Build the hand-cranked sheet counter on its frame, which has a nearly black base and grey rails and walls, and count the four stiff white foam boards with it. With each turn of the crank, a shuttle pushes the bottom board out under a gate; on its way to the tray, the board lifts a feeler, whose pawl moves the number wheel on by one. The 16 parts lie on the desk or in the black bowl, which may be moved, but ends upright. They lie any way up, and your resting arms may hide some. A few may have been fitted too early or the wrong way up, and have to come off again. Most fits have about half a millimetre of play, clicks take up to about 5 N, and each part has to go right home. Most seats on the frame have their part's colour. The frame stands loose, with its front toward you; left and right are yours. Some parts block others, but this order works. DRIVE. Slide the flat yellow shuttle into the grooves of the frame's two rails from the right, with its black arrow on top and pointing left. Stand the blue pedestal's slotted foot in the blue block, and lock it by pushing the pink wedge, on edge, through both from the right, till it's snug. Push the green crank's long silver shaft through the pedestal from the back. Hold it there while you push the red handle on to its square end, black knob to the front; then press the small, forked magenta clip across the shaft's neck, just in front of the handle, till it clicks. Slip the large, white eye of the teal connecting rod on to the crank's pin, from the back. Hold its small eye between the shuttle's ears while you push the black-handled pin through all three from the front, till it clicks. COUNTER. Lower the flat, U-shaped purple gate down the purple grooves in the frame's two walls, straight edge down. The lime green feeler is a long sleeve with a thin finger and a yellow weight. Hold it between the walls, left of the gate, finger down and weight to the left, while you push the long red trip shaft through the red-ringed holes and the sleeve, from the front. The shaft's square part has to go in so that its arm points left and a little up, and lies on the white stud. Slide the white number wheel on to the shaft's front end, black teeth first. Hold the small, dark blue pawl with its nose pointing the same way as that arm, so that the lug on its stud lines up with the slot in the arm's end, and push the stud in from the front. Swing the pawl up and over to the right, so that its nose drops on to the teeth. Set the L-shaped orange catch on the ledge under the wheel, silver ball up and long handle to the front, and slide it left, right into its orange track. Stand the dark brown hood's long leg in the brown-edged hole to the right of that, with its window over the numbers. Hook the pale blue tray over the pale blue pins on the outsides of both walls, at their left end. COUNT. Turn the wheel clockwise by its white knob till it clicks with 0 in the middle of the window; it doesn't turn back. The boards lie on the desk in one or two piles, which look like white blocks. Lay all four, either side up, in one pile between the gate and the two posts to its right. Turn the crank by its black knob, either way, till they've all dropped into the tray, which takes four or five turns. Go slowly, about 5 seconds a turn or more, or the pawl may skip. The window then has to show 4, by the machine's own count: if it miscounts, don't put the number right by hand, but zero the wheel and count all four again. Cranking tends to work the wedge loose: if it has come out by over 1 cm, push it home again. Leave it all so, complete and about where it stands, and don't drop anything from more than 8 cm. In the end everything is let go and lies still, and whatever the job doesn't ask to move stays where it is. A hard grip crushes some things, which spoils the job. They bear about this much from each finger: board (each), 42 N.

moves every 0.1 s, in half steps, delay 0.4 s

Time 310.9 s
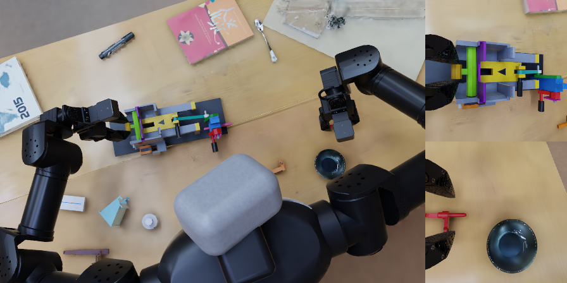C581 R593843314531592475405527482054e622740290 L436828313550586509519499402024e398763222

R502514494499500502472
R504512495498500499489
R502510494
R504510495
R504510495
R502510494
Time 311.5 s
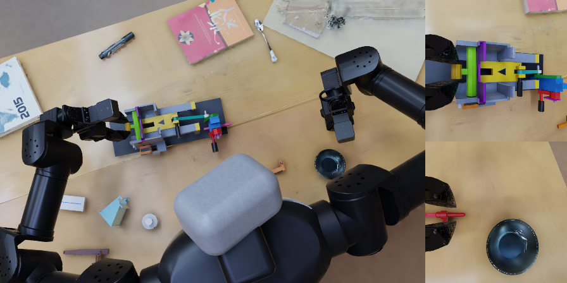C581 R594845314530592475405526482021e622740290 L436828313550586509519499402024e398763222

R501510496
R501510496
R502510494
R502508494
R501508496
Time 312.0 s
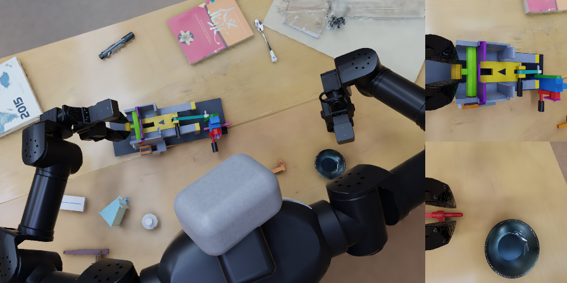C581 R595847313531592475405527482020e622741290 L436828313550586509519499402024e398763222

R501510496
R502510494
R501508496
R501504498499500502481
R499502497499500502481
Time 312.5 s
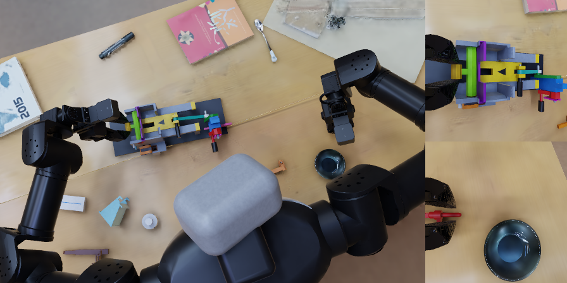C581 R595849313531592475405527482020e621742290 L436828313550586509519499402024e398763222

R503500499500500500488
R503500499500500500494
R503500499500500500494
R500500500500500500494
hold
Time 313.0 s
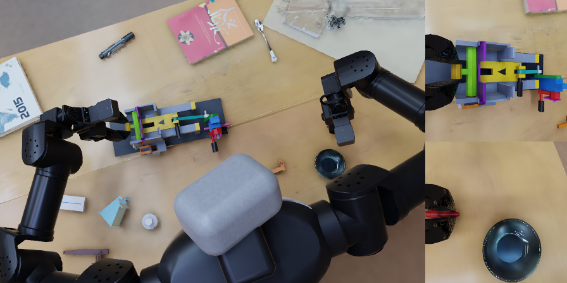C581 R595850312530592475405526482007e621742290 L436828313550586509519499402024e398763222

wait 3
R458482517504496508494e496500507
R362430556510490527494e484498522
R265360588519478549494e471496541
R338396565516484535494e480494529
R350372548518478534494e479490531
R337336533519470536494e473486535
R358352525521472532494e476486534
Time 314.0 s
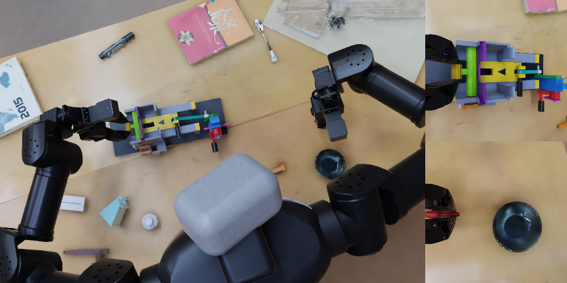C581 R577840318520596479404515478007e619742292 L436828313550586509519499402024e398763222

R447436512511488512494e488492515
R489486502
hold
hold
hold
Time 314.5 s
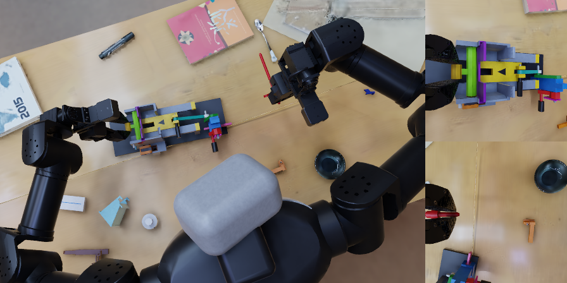C581 R541808328494600495409492459007e614740300 L436828313550586509519499402024e398763222

R482506492497500501494e492508504
R437524462489502507494e473526512
R382544419479502512494e447550520
R340554375470502515494e425568523
R317550342464500517494e406576521
R318538321467498516494e396574513
R335522316470498513494e395568504
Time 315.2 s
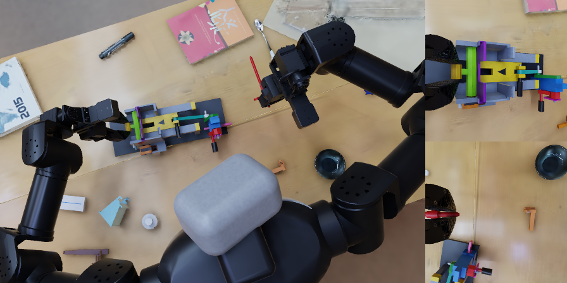C581 R531810323490599490409487462007e609744301 L436828313550586509519499402024e398763222

R365508327473496510494e402556496
R400498360480496508494e422540494
R443496413488496504494e451522494
R481500464e482510498
R496502492
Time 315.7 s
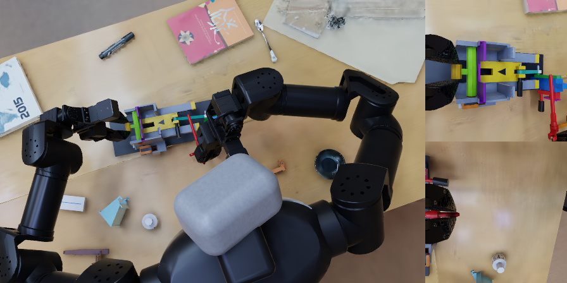C581 R486819283476590464411465471007e586760305 L436828313550586509519499402024e398763222

hold
hold
hold
R467512497502506501494e477506499
R399538493506518502494e424512499
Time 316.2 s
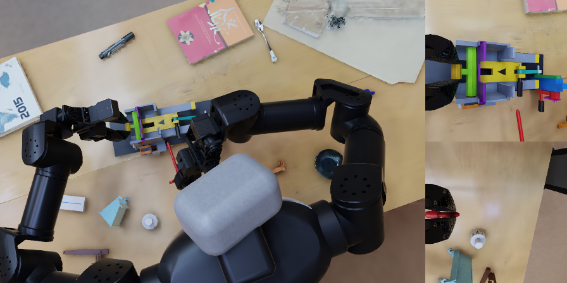C581 R476819268475587457413460472007e576765304 L436828313550586509519499402024e398763222

R352554487509522505494e385512496
R382544487511516506494e403506494
R451522496506506500494e456500498
R492506499
hold
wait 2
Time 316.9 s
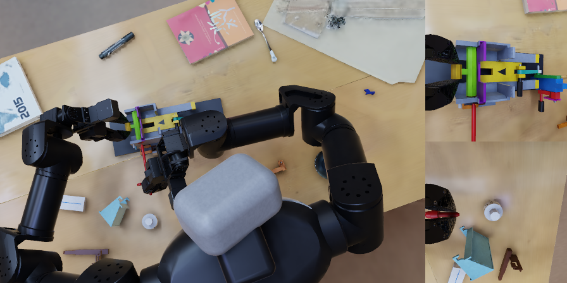C581 R451828266466588466411459483007e558768303 L436828313550586509519499402024e398763222

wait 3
R502498501501500503494
R502498501502500505494
R501500504
R500502506
R499500510
R498498512
